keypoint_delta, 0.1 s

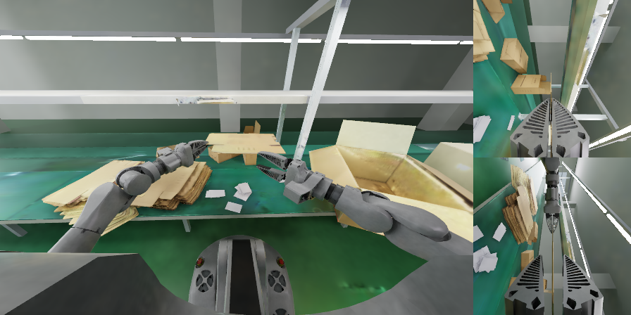R 99 284 460, -70 0 71, 0 -100 0, 52. L -151 283 619, 53 0 85, -1 -100 0, 3. Base. Head 0 30. Camera 609, 0 51 86, 100 0 0

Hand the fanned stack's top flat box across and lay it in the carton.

R496502500500496499500505499 L500499500501506500501497500 B500500500 E500500
